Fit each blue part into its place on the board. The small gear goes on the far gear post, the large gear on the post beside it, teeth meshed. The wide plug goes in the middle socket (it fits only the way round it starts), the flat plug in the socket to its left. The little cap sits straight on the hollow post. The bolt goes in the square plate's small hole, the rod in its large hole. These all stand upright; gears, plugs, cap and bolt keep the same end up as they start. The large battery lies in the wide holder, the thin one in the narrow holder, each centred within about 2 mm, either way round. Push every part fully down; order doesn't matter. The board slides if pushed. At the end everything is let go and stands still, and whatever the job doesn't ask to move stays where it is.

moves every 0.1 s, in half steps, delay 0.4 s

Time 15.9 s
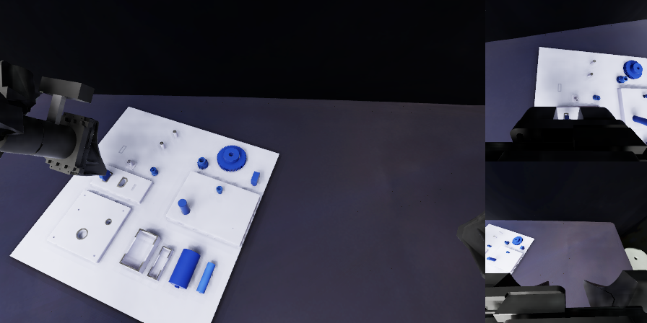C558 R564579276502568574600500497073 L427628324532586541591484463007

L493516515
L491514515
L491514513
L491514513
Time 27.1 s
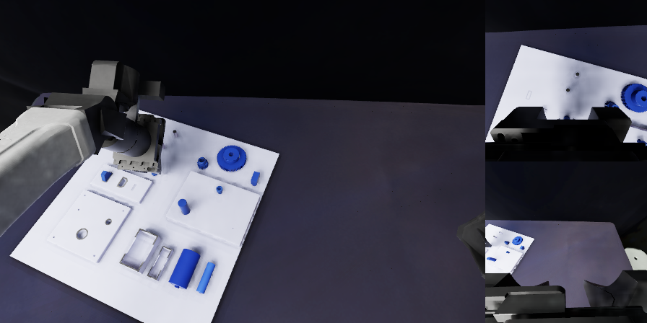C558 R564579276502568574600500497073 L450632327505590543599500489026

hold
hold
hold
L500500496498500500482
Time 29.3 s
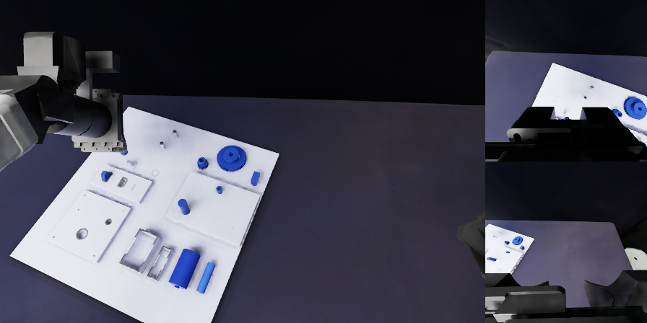C558 R564579276502568574600500497073 L435618331500584555600500500010

L510512505
L510510505
L510510505
L510510505
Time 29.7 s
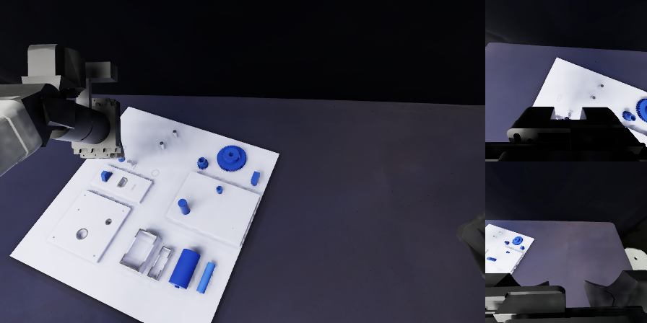C558 R564579276502568574600500497073 L435624331500586551600500500010

L510510505
L510510505
L506510502
L502510500
L498506498
hold
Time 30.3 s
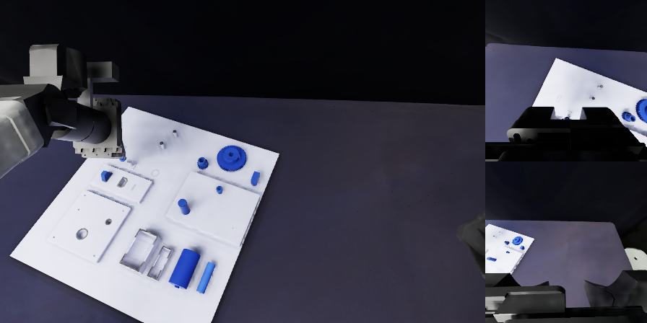C558 R564579276502568574600500497073 L436624331500585552600500500010

hold
hold
L500502500
L500506498
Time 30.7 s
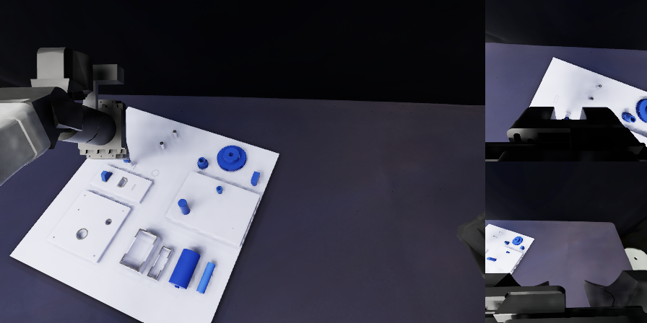C558 R564579276502568574600500497073 L437625331501586552600500499010

L500508498
L500508498
L500504502
L500504504
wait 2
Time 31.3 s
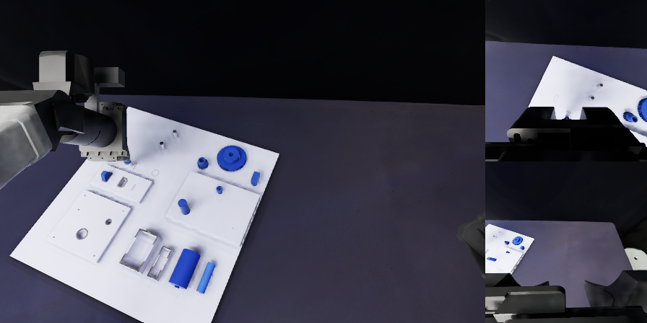C558 R564579276502568574600500497073 L437627331501586551600500499010

hold
hold
hold
hold
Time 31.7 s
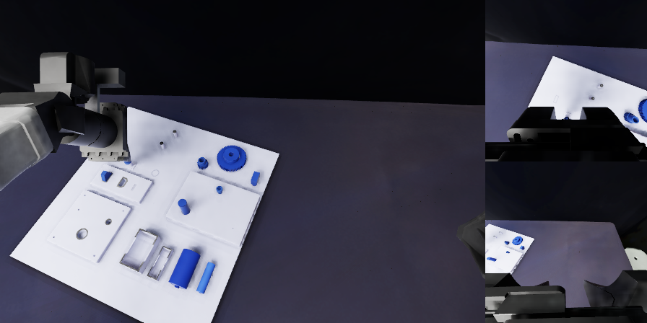C558 R564579276502568574600500497073 L437627331501586552600500499010

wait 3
L500504498
L500506498
L502508498
L500508500
L500508500
L500506500
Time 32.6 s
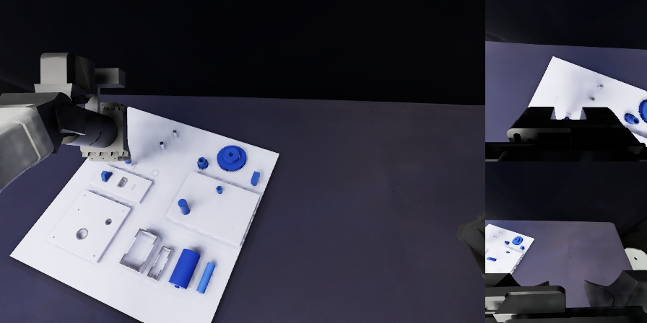C558 R564579276502568574600500497073 L437627332501585552600500499010

hold
hold
hold
hold
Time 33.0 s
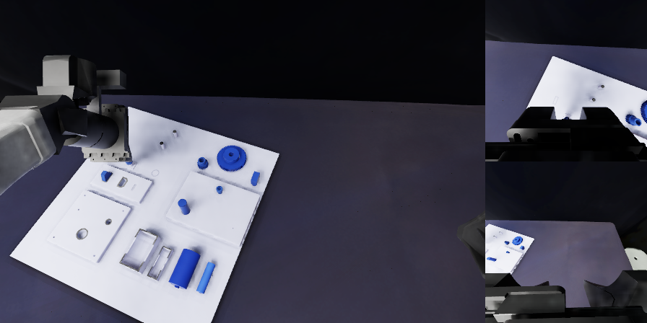C558 R564579276502568574600500497073 L437628332501585552600499499010

L500506500488502501490
L500512502478502502490
L498518502480502502490
L500522500488502503490
L500524500
L500524500
L500524500
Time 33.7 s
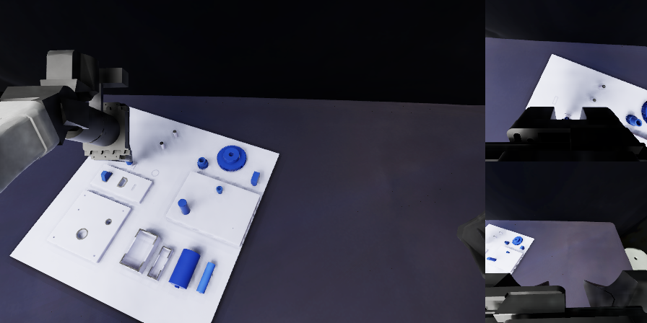C558 R564579276502568574600500497073 L437629332501588547600499500010

L498516500
L500512500
L500508500
L500508500
L500508500
L498508500
L500508500
L500508500
L498508500
L500508500
L500508500
L498508500
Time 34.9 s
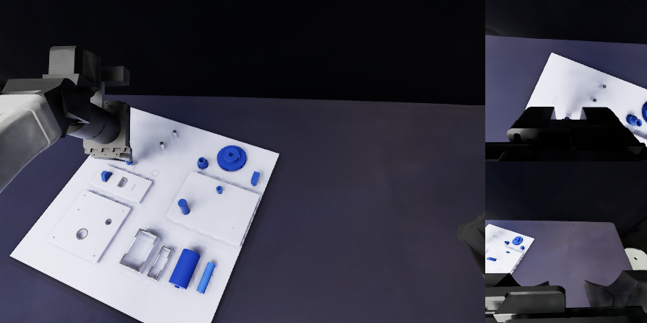C558 R564579276502568574600500497073 L437629332501589545600499500010

L500508500
L500508500
L500504500
L500500500
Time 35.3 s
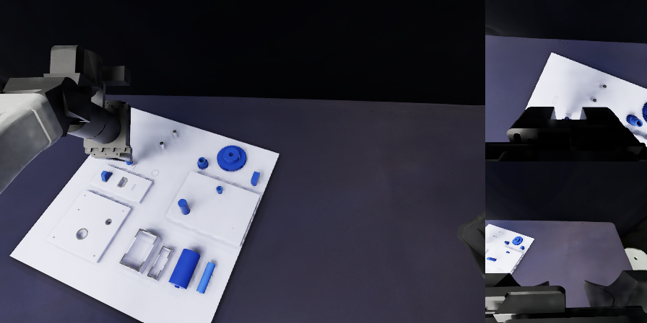C558 R564579276502568574600500497073 L437629332500590544600500499010

L500500500500500500516
L500500500500500500516
L500500500500500500516
L500494500
L500482502
L500476504
L500450506512500499500
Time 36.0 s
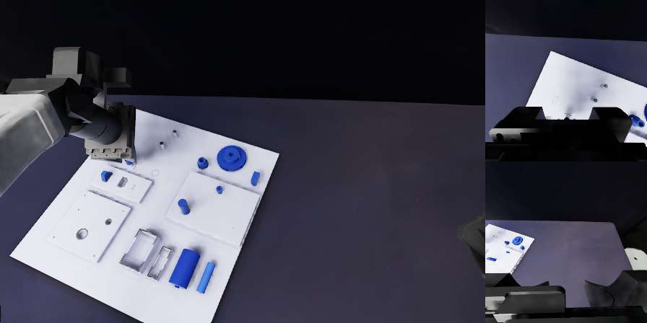C558 R564579276502568574600500497073 L437630332500590543600500499027

L501426510516500499500
L501396512524500500500
L501370516530500500500
L535378511530508500500
L569402510528516498500
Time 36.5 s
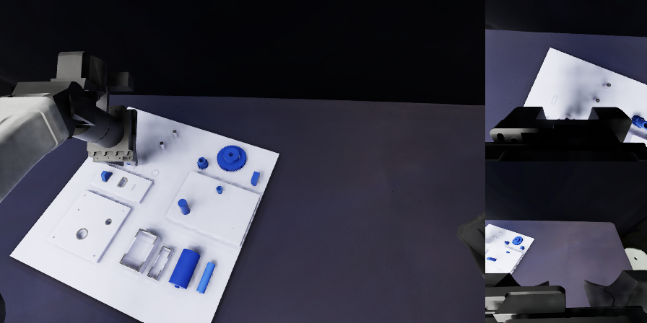C558 R564579276502568574600500497073 L437632331500591542600500499026

L609450503520524498500
L634488497512528497500
L640500495510530497517
L634492499514528495517
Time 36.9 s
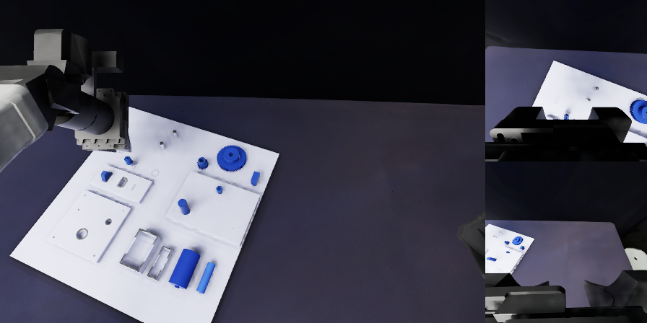C558 R564579276502568574600500497073 L438619333500586551600500498026

L629484505516526495510
L625484508518526495500
L619492506516524495500
L615500509514524495500
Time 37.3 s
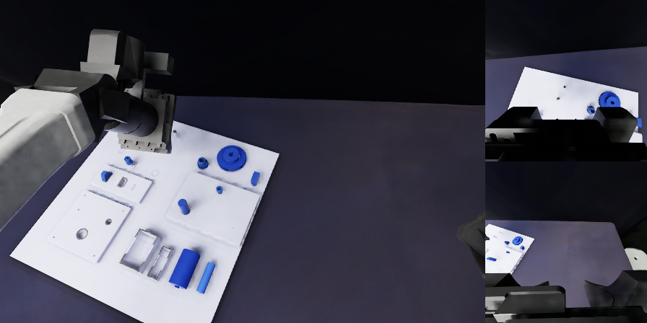C558 R564579276502568574600500497073 L463619330510584553598500480046

L577516510506516498500
L541530515502508498500
L513524515
L499514516502500498500
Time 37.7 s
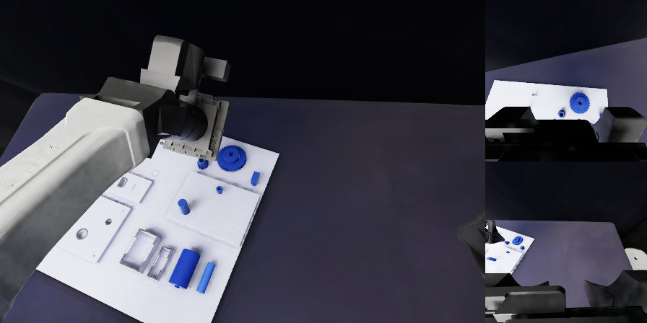C558 R564579276502568574600500497073 L483618329519581555594501467045

L499502518
L499498516
L499498516
L499496516
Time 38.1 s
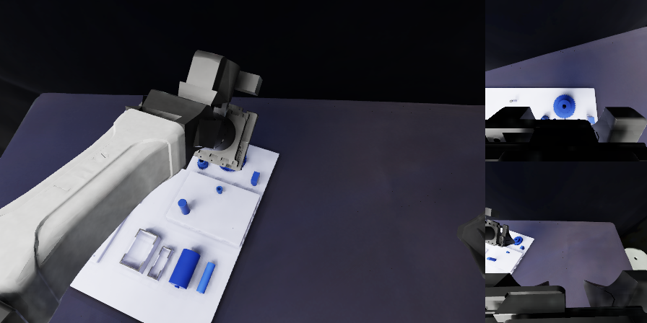C558 R564579276502568574600500497073 L489623328521582553593501462045

L497496516
L499496516
L497496514
L497496512
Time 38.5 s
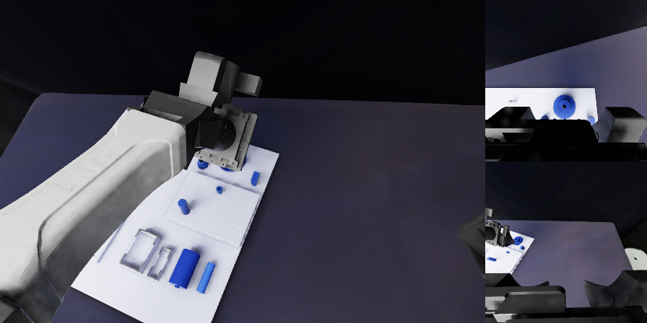C558 R564579276502568574600500497073 L489623328521582553593501462045

L499494508
L500494506
L502496502
hold
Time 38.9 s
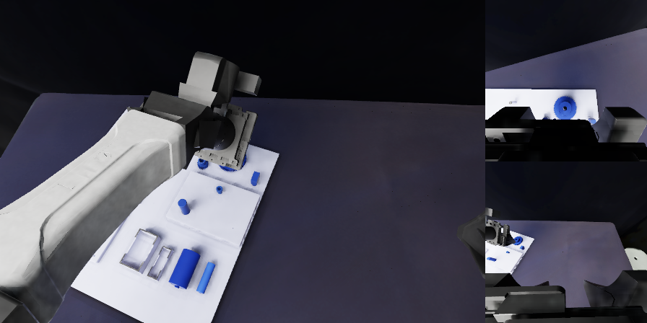C558 R564579276502568574600500497073 L489624329521582554593501463045

L502502496
L502504496
L502504496
L502504496
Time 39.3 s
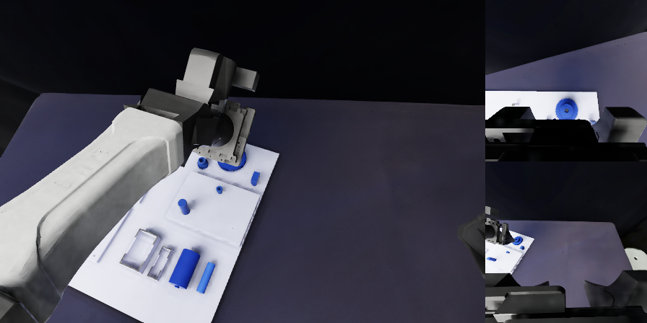C558 R564579276502568574600500497073 L489623331521581555593501463045

L500504496
L500504496
L500504496
L500504498
L500502498
L500504498
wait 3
L505508508
L508512519502500500500
L508508519
L508506519
L508498521
L508494525506500498500
L508494521506500498500
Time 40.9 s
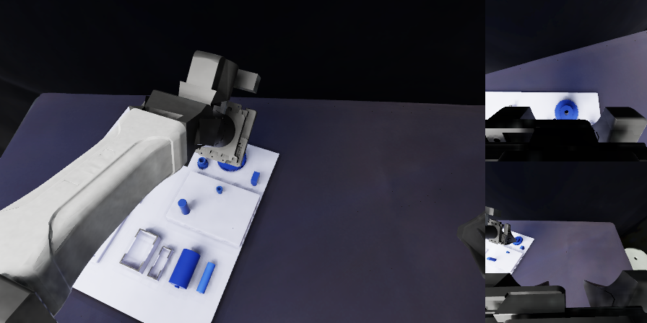C558 R564579276502568574600500497073 L489626332521582554593500463045

L505498514
L505502510502500500500
L503502510
L503506510
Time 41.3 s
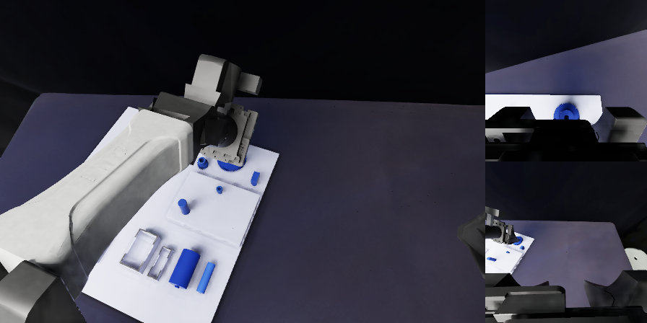C558 R564579276502568574600500497073 L490628334521581554593500463045

L503500508
L503494510
L503496508
L503496508
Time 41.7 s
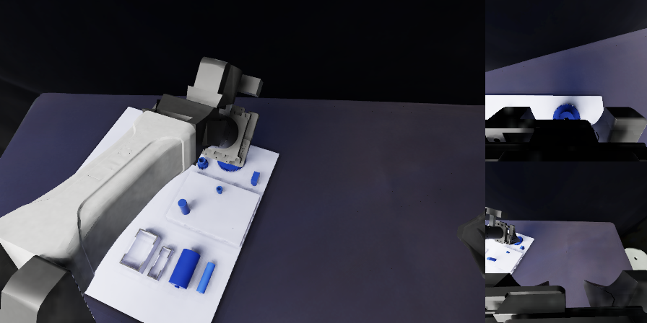C558 R564579276502568574600500497073 L490630334521582553593500463045

L503496508
L501496508
L500496506
L500496504
L500496504
hold
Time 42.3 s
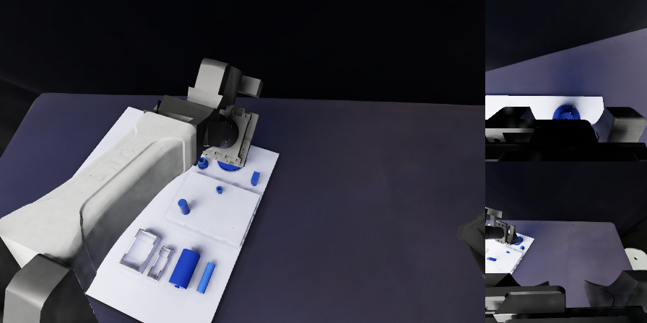C558 R564579276502568574600500497073 L490630334521582554593500463045

hold
hold
L500498500498500500481
L500498500498500500481
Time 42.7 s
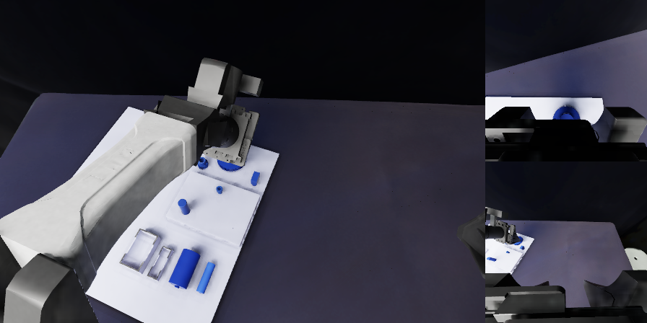C558 R564579276502568574600500497073 L491630335521581555593501463045

L500498500498500500493
L500500494
L500500494498500500495
L500500494498500500495
L500472498504500498489
L500444502510500495490
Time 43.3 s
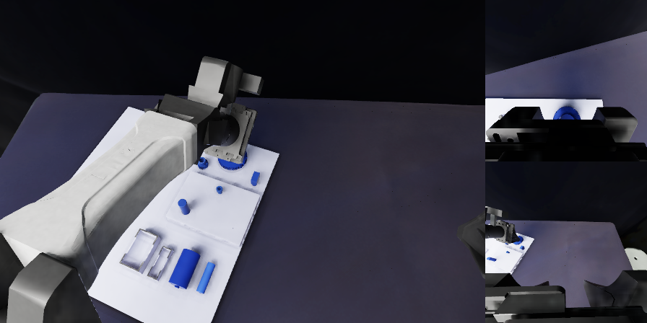C558 R564579276502568574600500497073 L491630336522581555593501463030

L502410504515500493490
L502376506523500490490
L487352509527496490490
L471344512531494487490
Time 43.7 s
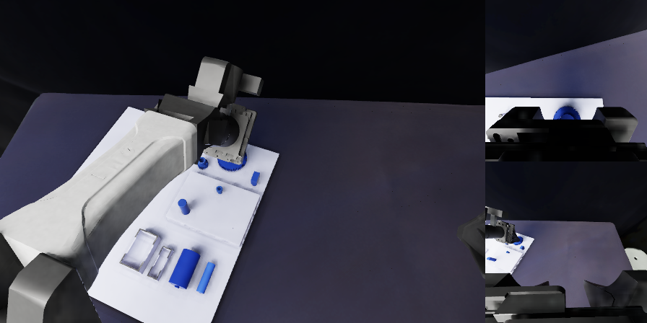C558 R564579276502568574600500497073 L491630335521581554593501463030

L427394518523484492490
L387454521514478495490
L362498525506472498490
L353518522502470500490
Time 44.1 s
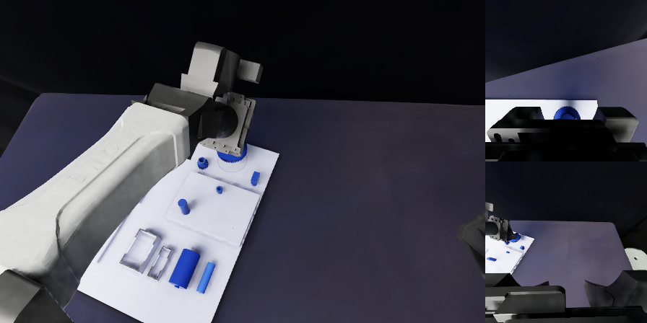C558 R564579276502568574600500497073 L490616336524576561593501463030

L365510521506470498490
L378498524512472497490
L415498521510482497490
L449500518508490497490
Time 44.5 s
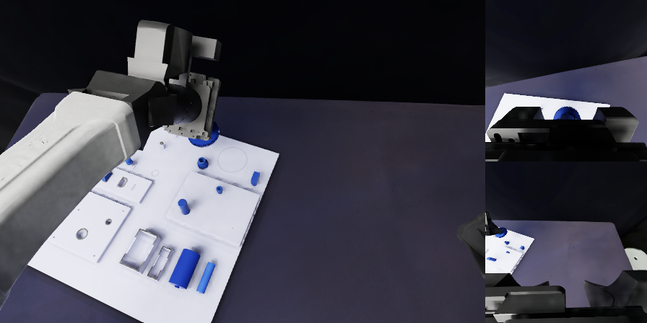C558 R564579276502568574600500497073 L474614339517574565597501474030

L481504514506496500490
L497516508502498500490
L504520506
L504526506
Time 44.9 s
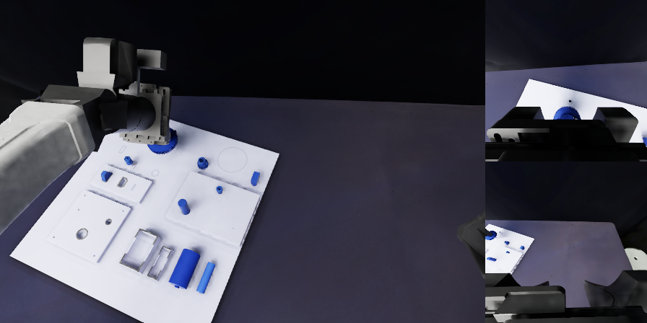C558 R564579276502568574600500497073 L452620341507576565599501489030

L504518506
L504510506
L504506504
L504506504
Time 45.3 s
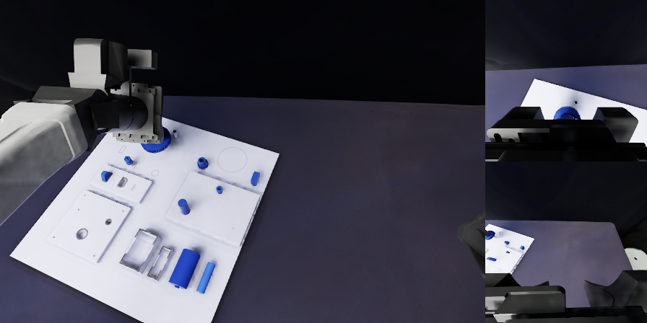C558 R564579276502568574600500497073 L451622341507576565599501489030

L504506502
L504506502
L504506500
L504504500
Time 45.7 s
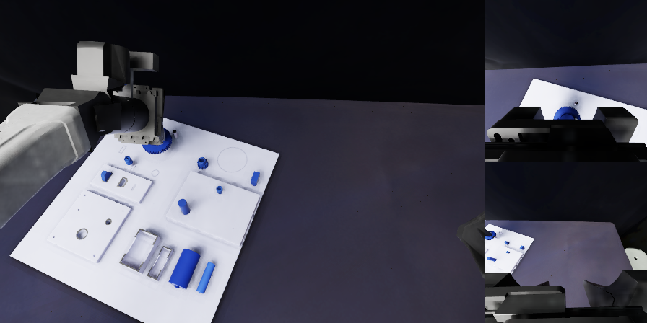C558 R564579276502568574600500497073 L451622342507576565599501489030

L504500502
L504496502
L502496502
hold
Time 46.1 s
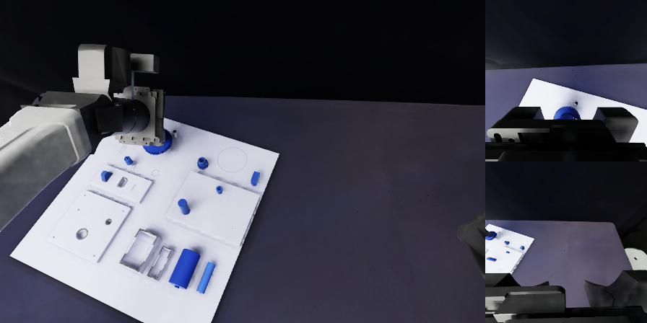C558 R564579276502568574600500497073 L451624342507576565599501489030

hold
hold
L500502500
L502504500504500498490
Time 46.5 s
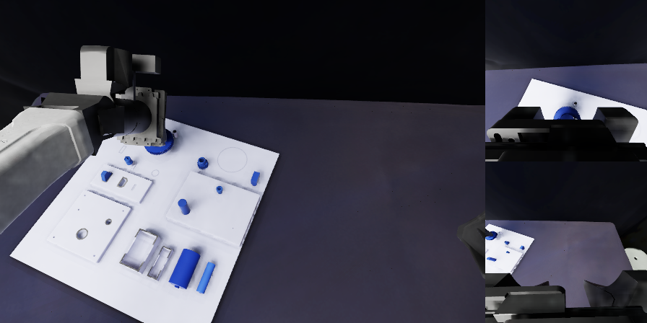C558 R564579276502568574600500497073 L452624342507575565599501489030

L500508500
L500508500
L500500502
L500500500
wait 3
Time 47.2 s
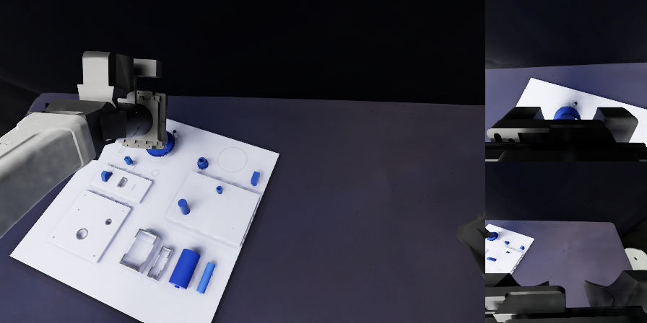C558 R564579276502568574600500497073 L452625342507575566599500489030

hold
hold
L498498496
L498498496
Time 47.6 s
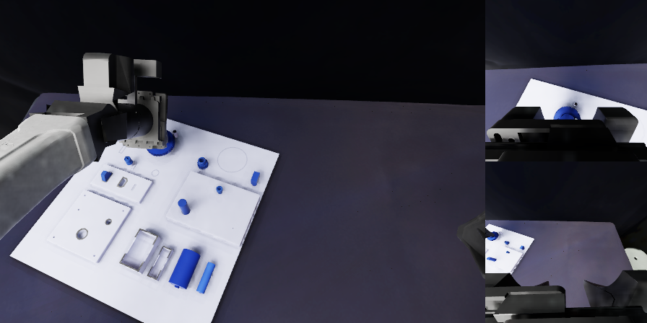C558 R564579276502568574600500497073 L452626342507574567599500489030

L498498496
L498496496
L498496496
L498496496
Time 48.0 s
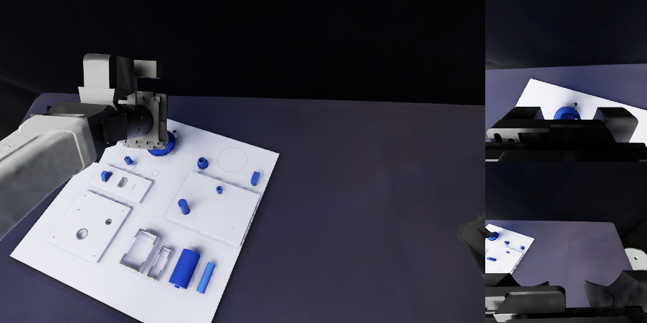C558 R564579276502568574600500497073 L452626342508574567599500489029

L498496496
L498496498
L498496498
L498496498
L498498496
L500496498
L500498498
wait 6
L500502502490500503490
L502506504482500503490
L500514506484502503490
L503536510488502501490
L502560500488502501490
L500568502490500501490
L501558512
L501546516
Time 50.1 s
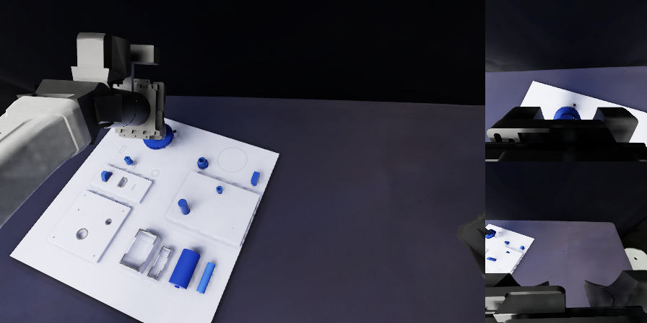C558 R564579276502568574600500497073 L452620343507576564599500489029

L501548518
L501554518
L501556518
L502552520
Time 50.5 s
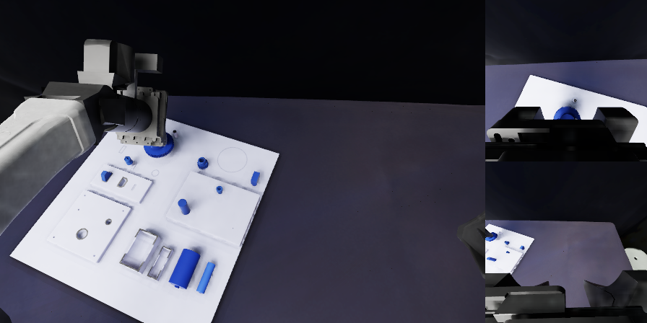C558 R564579276502568574600500497073 L452624340507580560599500489029

L502546522
L502542520
L502536520
L501536516
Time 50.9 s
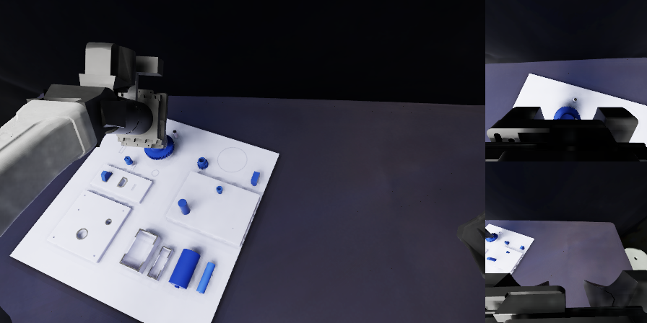C558 R564579276502568574600500497073 L452626340507580559599500489029

L503536514
L503536514
L501536514
L501536514
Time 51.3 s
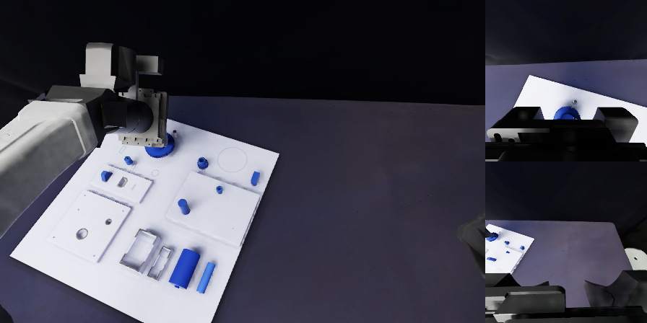C558 R564579276502568574600500497073 L452626341507579560599500489029

L501536514
L501536510
L500500500500500500490
L500500500500500500490
L500494498
L500494498
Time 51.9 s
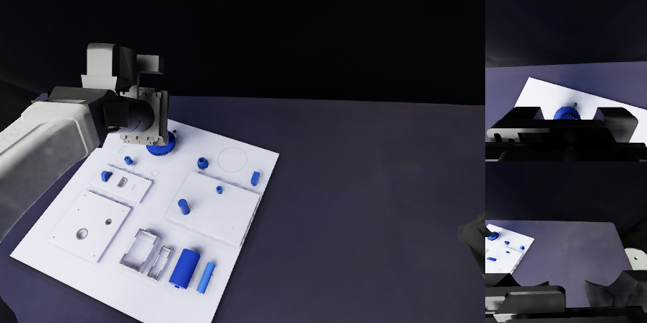C558 R564579276502568574600500497073 L452628343507579561599500489029

L500494498500500500515
L500492498500500500515
L500494498500500500512
L500492500
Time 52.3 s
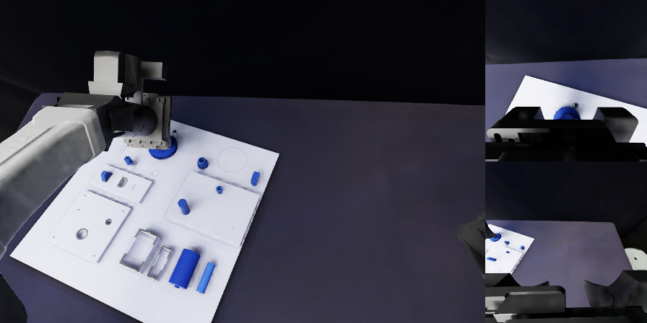C558 R564579276502568574600500497073 L452630343507579561599499489029

L500492500
L500492500
L500492502
L500492502
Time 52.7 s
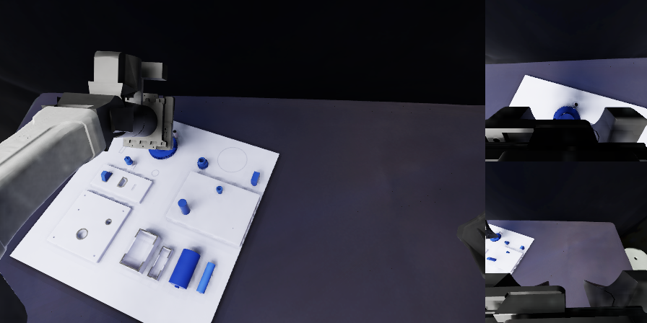C558 R564579276502568574600500497073 L452630343507579560599499489043

L500468504506500500500
L501444508512500499500
L501404510520500498500
L501364512528500498500
L525354492532506495500
L550362470532510495500
L580410443526518496500
L603454435522524496500
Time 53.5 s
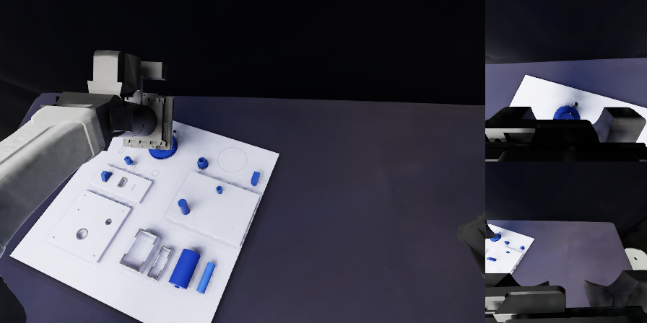C558 R564579276502568574600500497073 L452627343508578562599499488043

L605504433514524499482
L593530440508522499482
L558526469506514500493
L530512494508506499508
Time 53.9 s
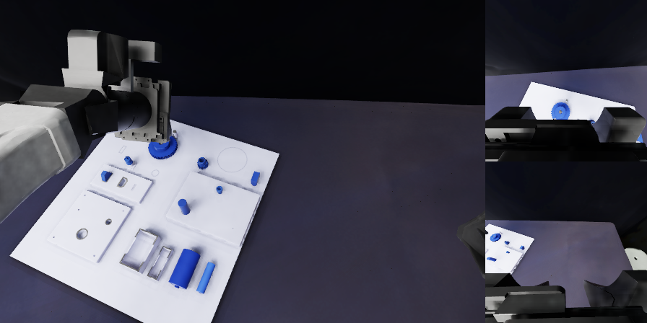C558 R564579276502568574600500497073 L459613336512572568599499484043

L513488515512502497500
L505490518512500497500
L503494512508500499500
L503496508506500500500
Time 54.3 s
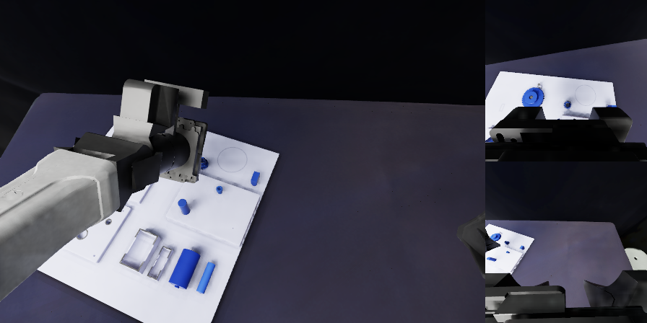C558 R564579276502568574600500497073 L473623323519576563596499472027

L500496506
L498498506
L498498506
L500496506
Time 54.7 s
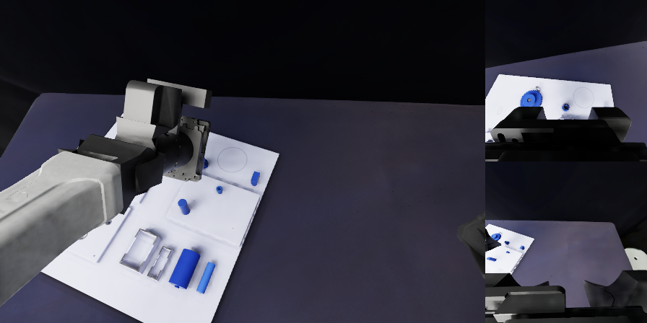C558 R564579276502568574600500497073 L474622324520574565596499471026

L500496506
L498496504
L498498502
hold
hold
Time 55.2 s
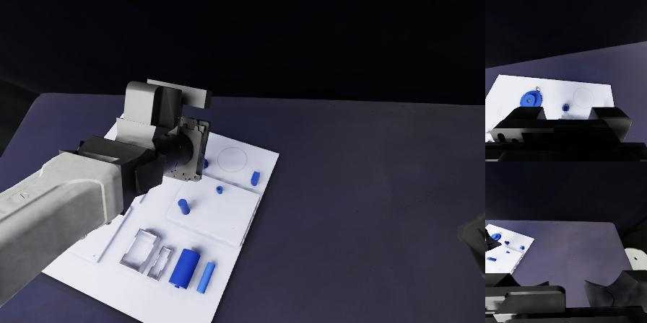C558 R564579276502568574600500497073 L474622325520573565596499471026

L500496502
L500494502
L500496500
L500496500
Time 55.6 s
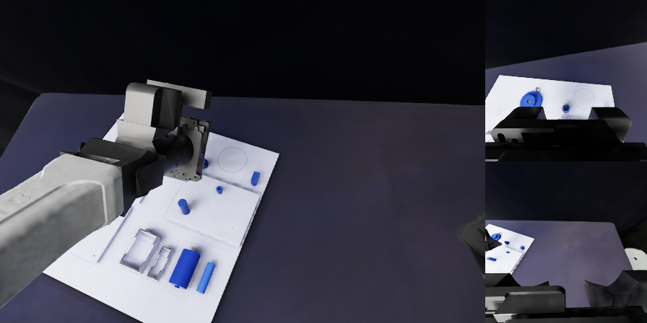C558 R564579276502568574600500497073 L474623325520572566596500472026

L500496500
L500496500
L500496500
L500496500
L500496500
L500496500
L500496500
L500496500
L500496500
hold
L503500510
L506504520504498498500
L509508531
L511512541506498498500
L509516539
L506528530
L504534522
L506536524
L506530522
